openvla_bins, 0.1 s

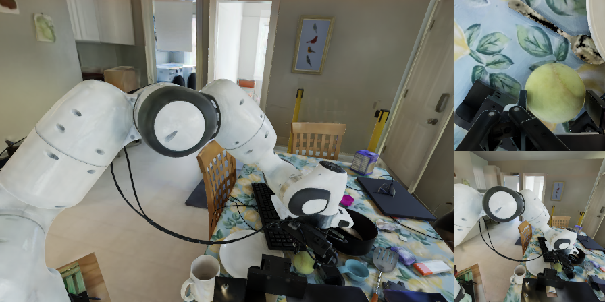R 258 352 721, -6 91 41, -65 -35 67, 62. Camera 655, 6 -91 -41

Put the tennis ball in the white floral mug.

128 122 125 128 128 128 68
